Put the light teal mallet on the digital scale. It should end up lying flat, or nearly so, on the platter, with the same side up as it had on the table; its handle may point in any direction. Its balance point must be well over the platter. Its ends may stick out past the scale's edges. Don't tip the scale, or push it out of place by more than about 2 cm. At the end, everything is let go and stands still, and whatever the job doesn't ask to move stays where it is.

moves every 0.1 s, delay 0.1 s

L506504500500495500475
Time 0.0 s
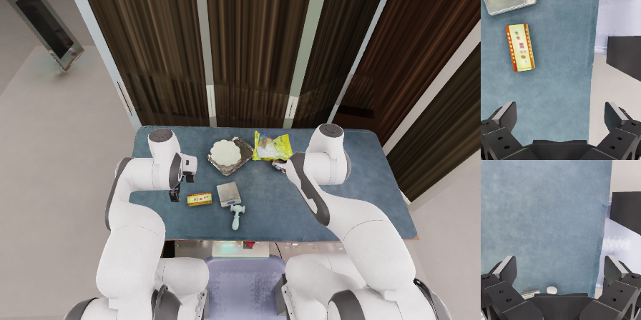C556 R569730376499600501503501400085e573646257 L443733371498600499501499400085e448646254

L511508500500490500475
L521516500500483500479
L529523500500478500489
L535531499500474500500
L538536498500473500500
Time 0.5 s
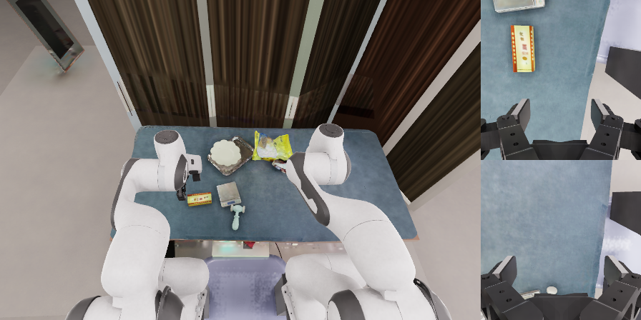C556 R569730376499600501503501400085e573646257 L449735371498600499518500402060e449646255

L527529498500480500500
L527530498500480500500
L529531499500477499500
L523526499500482499500
L526529499499480499500
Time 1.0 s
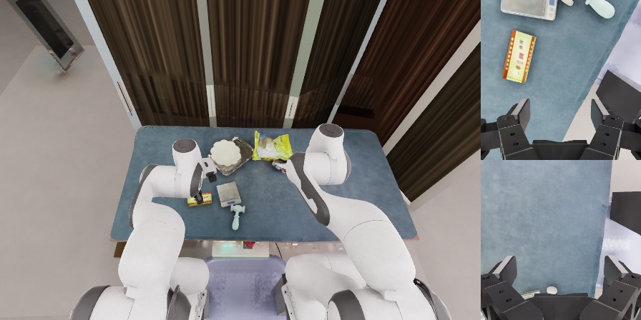C556 R569730376499600501503501400085e573646257 L460745370498600500543501410060e452645257

L529532499499478499500
L523526499499482499500
L526530499499481500500
L529533499500478500500
L523527499500482499500
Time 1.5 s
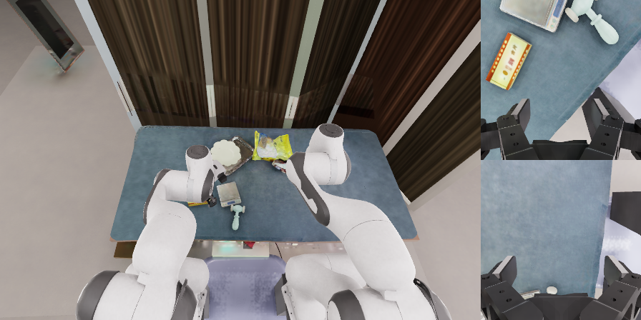C556 R569730376499600501503501400085e573646257 L470753370498600500563501422060e454643262

L525531498499480499500
L527534498499477499500
L521528499499482499500
L524532498499481500500
L526535499499478499500
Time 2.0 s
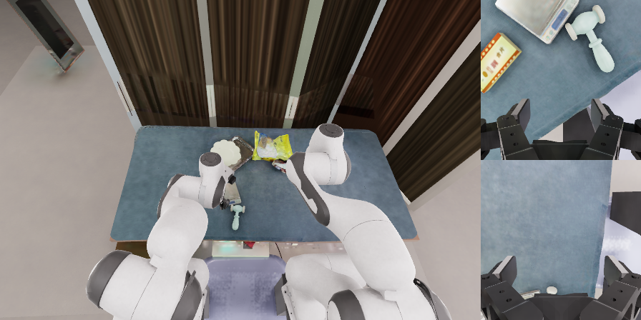C556 R569730376499600501503501400085e573646257 L479762370498600500579501439060e457642269

L520529499499482499500
L523533498499480499500
L523535499499478499500
L520530499499481499500
L520531499499482499500
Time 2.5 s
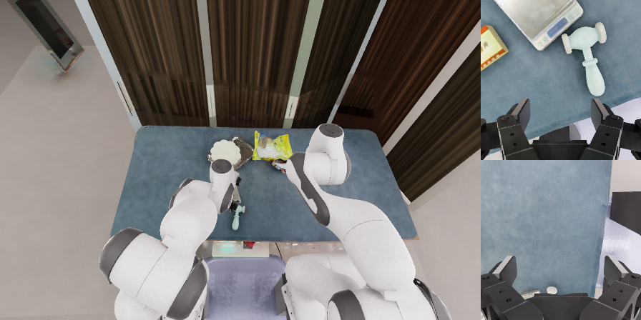C556 R569730376499600501503501400085e573646257 L488771370498600501591502460060e459640278

L518529500499483499500
L517527501499484499500
L515525501498487499500
L513522501498489499500
L511519502498491499500
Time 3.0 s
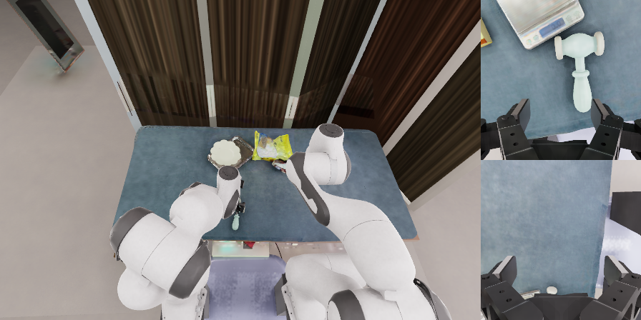C556 R569730376499600501503501400085e573646257 L493780369498600501597502478060e461639288

L509516502499493499500
L508515502499494499500
L508514501499494500500
L508514501499495500500
L508513500499495499500
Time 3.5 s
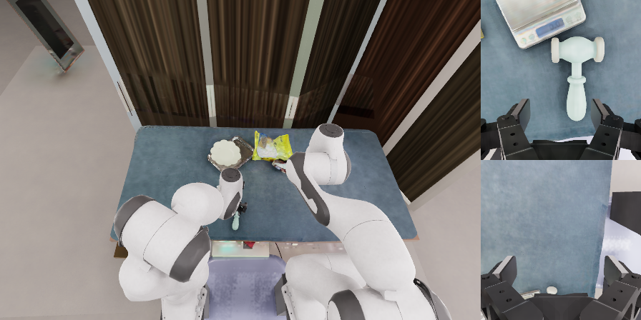C556 R569730376499600501503501400085e573646257 L495784369498600501599502486060e460640295

L506510500499497499500
L504508500
L503506500
L503504501
L503504500
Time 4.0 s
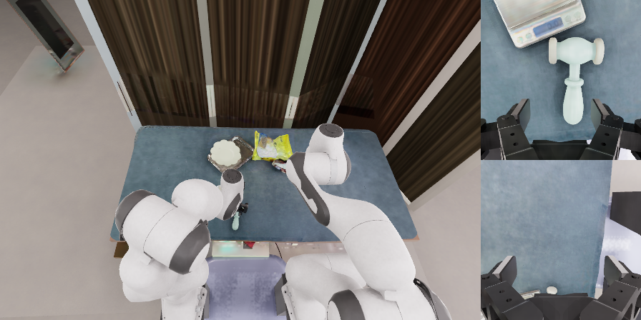C556 R569730376499600501503501400085e573646257 L496786369499600500599501488060e460640299

L503504500
L503504500
L502503500
L501502500
hold
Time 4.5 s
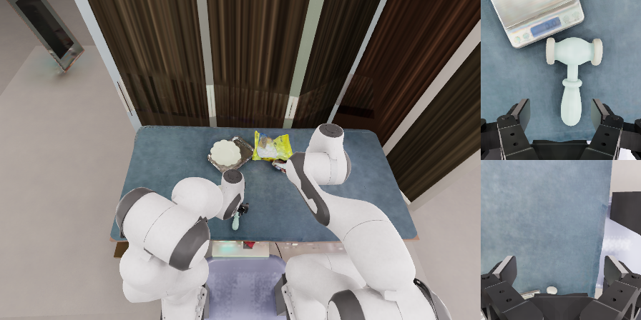C556 R569730376499600501503501400085e573646257 L497787369499600500599501489060e460640300

hold
hold
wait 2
L504508499
L509516497
L511526496
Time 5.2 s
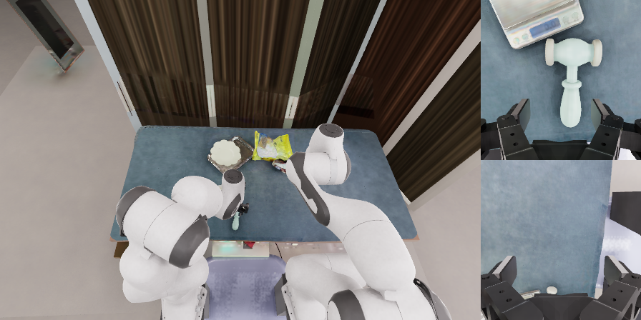C556 R569730376499600501503501400085e573646257 L497787370498600501599502489060e459640303

L511530495
L509530495497500497500
L506526498497499497500
L503522500497499498490
L503518500498500499490
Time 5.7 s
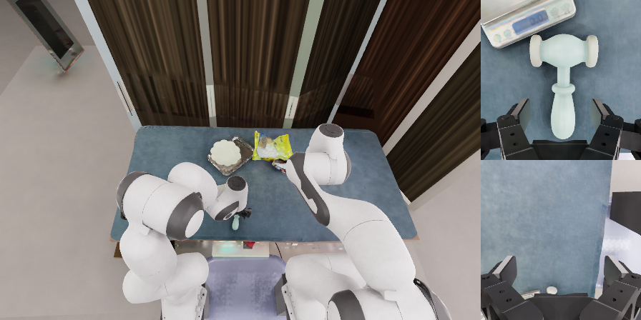C556 R569730376499600501503501400085e573646257 L500796368499600501599502488058e455643316

L503515500498500500493
L503513500
L502511500
L501511501
L500511501
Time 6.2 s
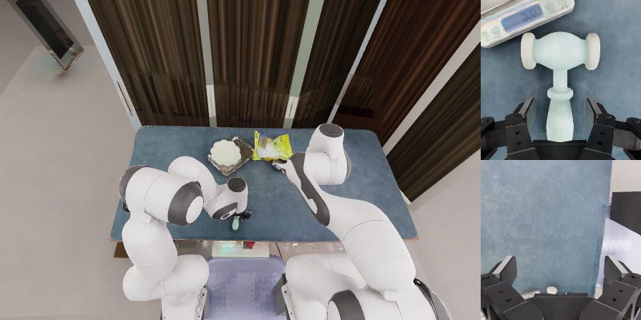C556 R569730376499600501503501400085e573646257 L501801368499600500599501488050e454646323

L500509501
L500506501
L500504501
L499502502
L499502502
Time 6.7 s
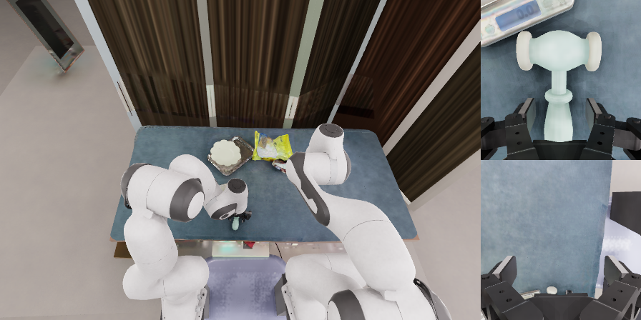C556 R569730376499600501503501400085e573646257 L501803368499600499599501488050e454647326

L499502502
L499502501
hold
hold
hold
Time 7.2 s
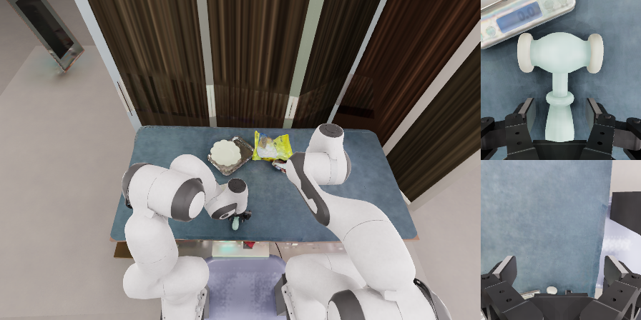C556 R569730376499600501503501400085e573646257 L501803368499600499599501488050e454647326

hold
hold
L500500500500501500460
L500500500500501500460
L500500500500500500460
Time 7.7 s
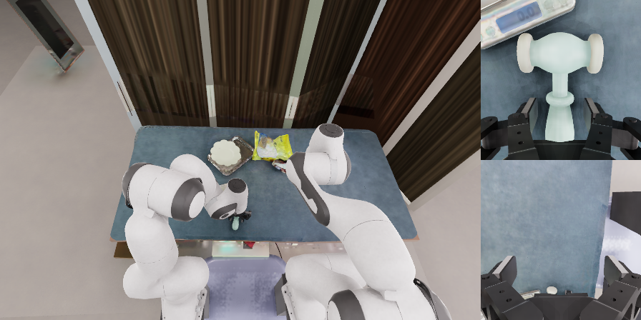C556 R569730376499600501503501400085e573646257 L501803368499600499599501488041e454647327

L500500500500500500464
L500500500500500500474
L500500500500500500476
L500500500500500500476
L500500500500500500476
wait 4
L499490501
L499481502
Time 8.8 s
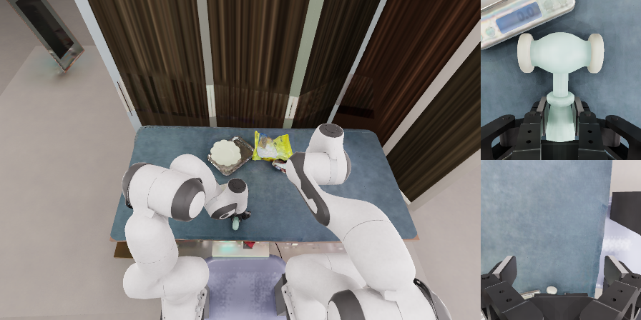C556 R569730376499600501503501400085e573646257 L501803368499600499599501488023e454647326

L495468511
L488457520
L479460530501502503490
L474466537501502504478
L474474538500502503478
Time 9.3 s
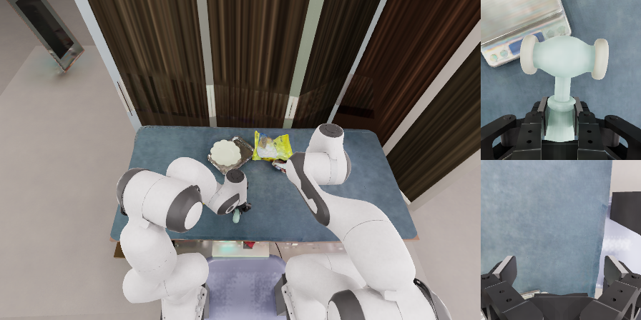C556 R569730376499600501503501400085e573646257 L501794376501600500599499489022e453644319

L476484538499502502478
L479491536
L482497533497501501490
L486501528497502501490
L491503518497502500490
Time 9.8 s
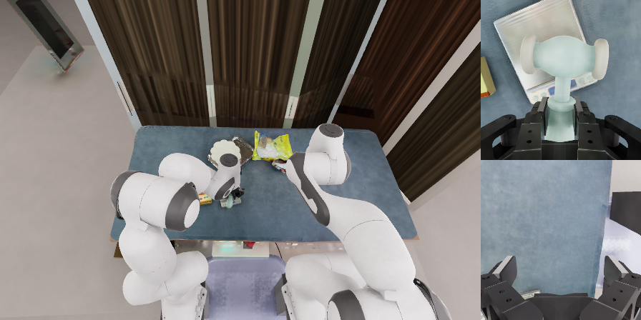C556 R569730376499600501503501400085e573646257 L493788391499600503599501489022e451644319

L493506513497502500490
L494507510497503501490
L494507510497503501490
L494506510497502501490
L495506509497502501490
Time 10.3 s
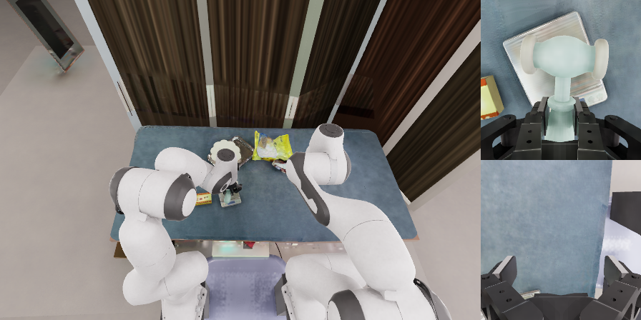C556 R569730376499600501503501400085e573646257 L491790397500600502599500489022e448646325

L496505508
L496505507
L497504507
L498503504
L498501502
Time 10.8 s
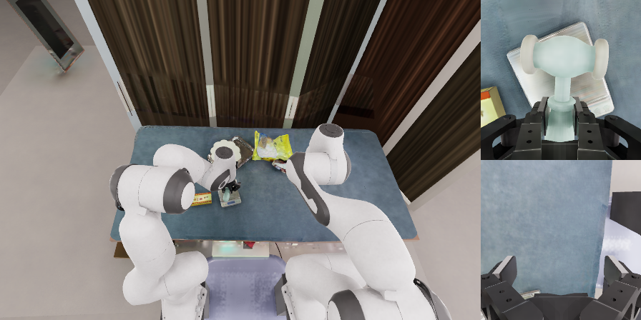C556 R569730376499600501503501400085e573646257 L490792400500600501599500488022e447648329

hold
hold
L499498499
L499498499
L499498499
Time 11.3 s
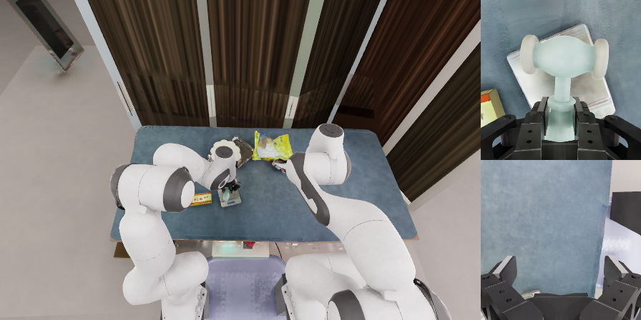C556 R569730376499600501503501400085e573646257 L490792401500600500599500488022e446649330

hold
hold
hold
hold
L499505500
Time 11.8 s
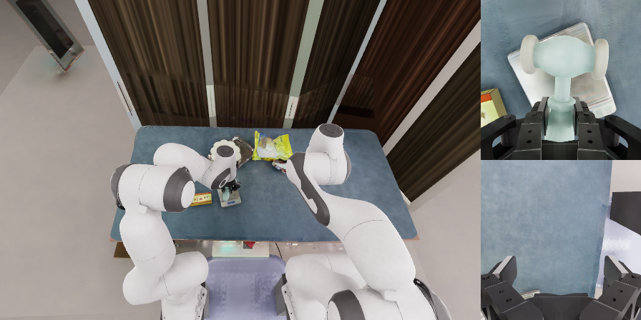C556 R569730376499600501503501400085e573646257 L490792401499600499599501487022e447649330

L499509501
L499513501
L500513501
L502513502
L504512503501497498490
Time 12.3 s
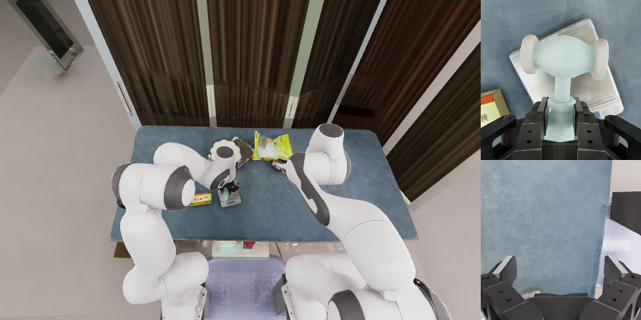C556 R569730376499600501503501400085e573646257 L488794400498600498599502485022e446650332

L505512504502497498490
L505510504502497498490
L505509503502497498490
L506509503502497498490
L505507503502497498490
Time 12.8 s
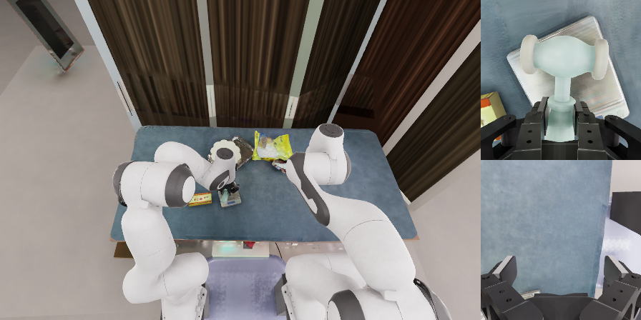C556 R569730376499600501503501400085e573646257 L488797400497600498599502485022e446651334

L506505503502497498490
L505504504502497498490
L505503504502497498490
L505502504502497498490
L505503503502498498490
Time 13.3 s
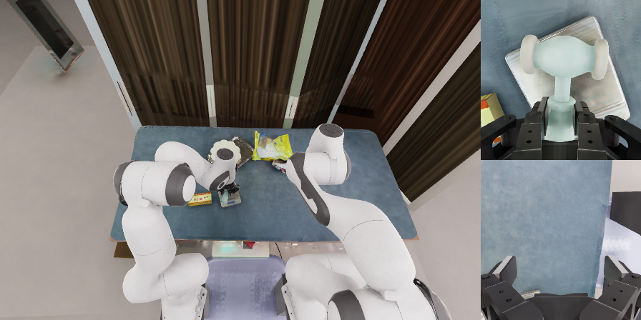C556 R569730376499600501503501400085e573646257 L488798400498600498599502486022e446652335

L504503502502498498490
L503502501
hold
hold
hold
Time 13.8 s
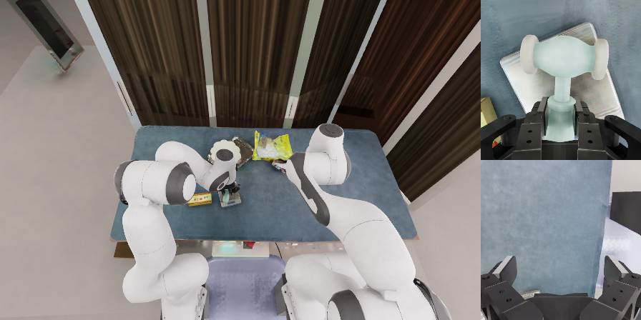C556 R569730376499600501503501400085e573646257 L489799401500600500599500488022e446652336

hold
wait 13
L499499499500500501526
L499499500500500501526
L499499500500500501526
L500500500500500500517
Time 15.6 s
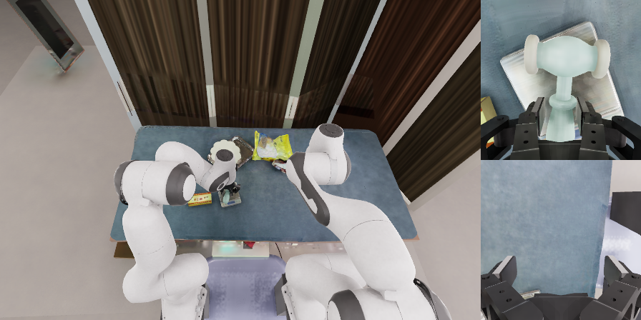C556 R569730376499600501503501400085e573646257 L489799401499600500599501487036e446652336

L500500499500500500507
hold
hold
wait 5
L500489501500500500514
L500478501500500500514
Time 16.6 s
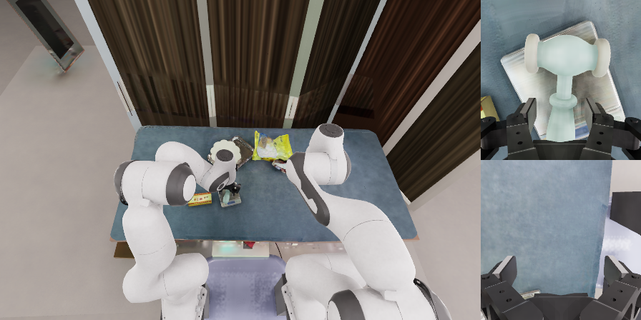C556 R569730376499600501503501400085e573646257 L489799401499600500599501487049e447652334

L500457500499500500533
L500440497498500500524
L498427495498501501523
L496422494499502501515
L495443492499503501505
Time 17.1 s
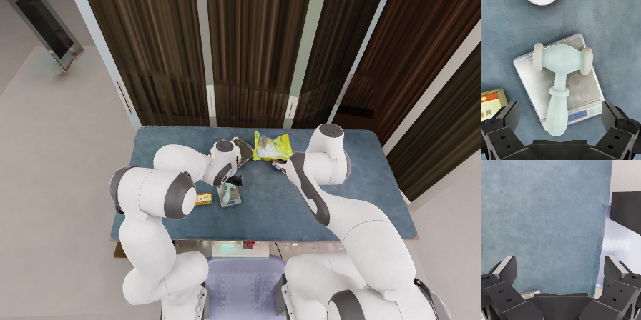C556 R569730376499600501503501400085e573646257 L490783403500600501599500490082e449646324

L495467492499503501500
L497488491497502500500
L499501491496502499500
L500505492495502498500
L501504494496502498500
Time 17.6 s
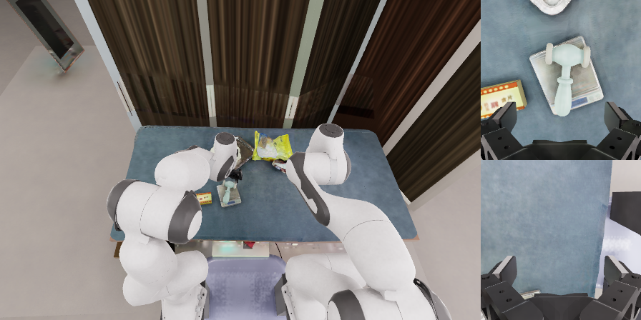C556 R569730376499600501503501400085e573646257 L489771402497600503599503489085e453641311

L502502497497502498500
L503501499
L503501500
L503501501
L502500502
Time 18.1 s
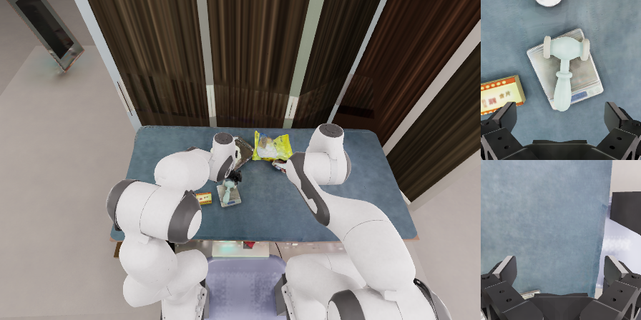C556 R569730376499600501503501400085e573646257 L489771401499600500599501487085e453641311

L502499502
L501499503
L501499502
L501499502
hold
hold
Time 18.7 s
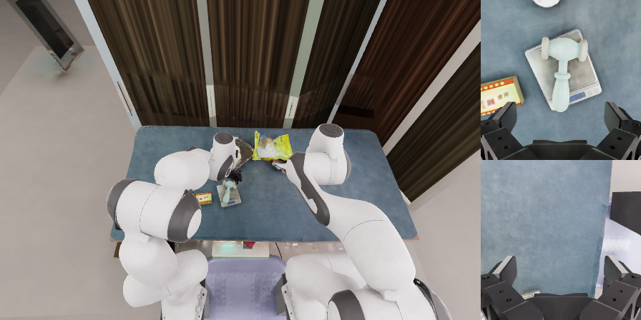C556 R569730376499600501503501400085e573646257 L489771401499600500599501487085e453641311

hold
hold
hold
hold
hold
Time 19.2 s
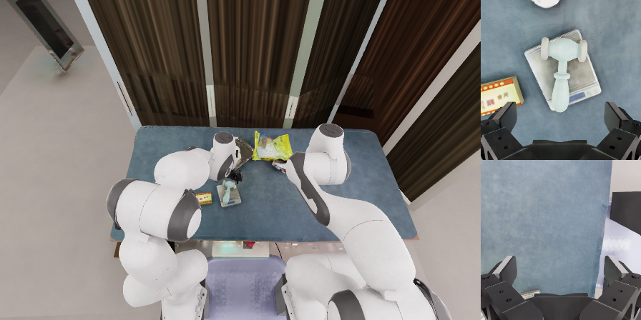C556 R569730376499600501503501400085e573646257 L489771401499600500599501487085e453641312

hold
hold
hold
hold
hold
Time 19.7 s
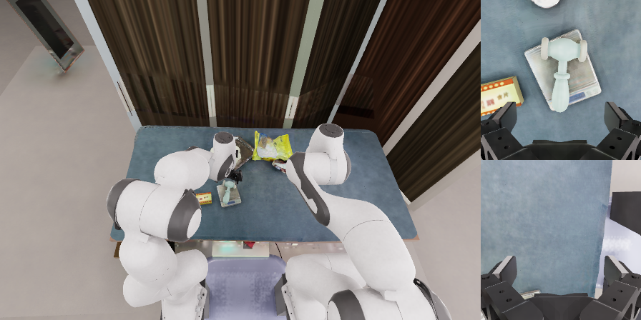C556 R569730376499600501503501400085e573646257 L489771401499600500599501487085e453641312

hold
hold
hold
hold
hold
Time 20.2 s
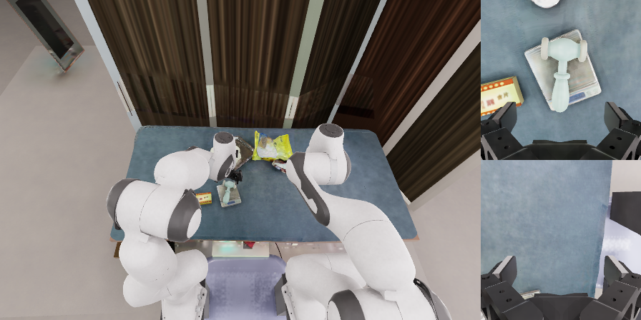C556 R569730376499600501503501400085e573646257 L489771401499600500599501487085e453641312

done
